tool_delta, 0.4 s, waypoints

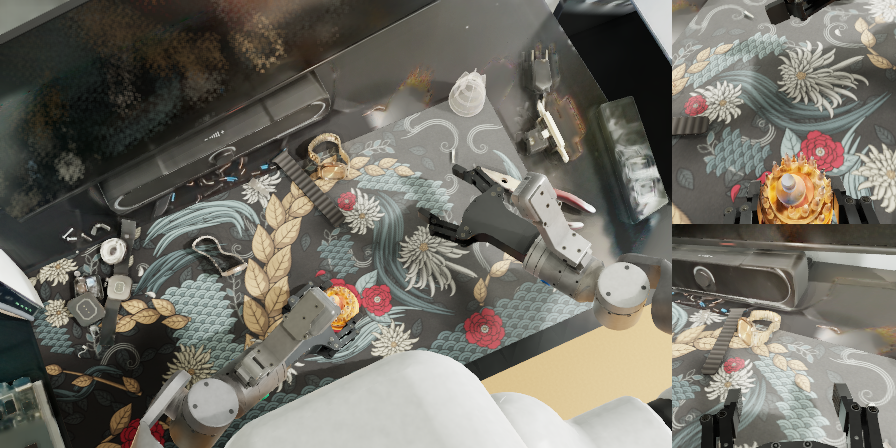R 140 1074 309, -77 27 58, 62 7 78, 69. L 4 1114 169, 60 56 57, 69 0 -73, 50. Camera 1149, 0 97 24, 100 0 0

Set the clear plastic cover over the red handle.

R495632508454474510501 L500500500500500500458
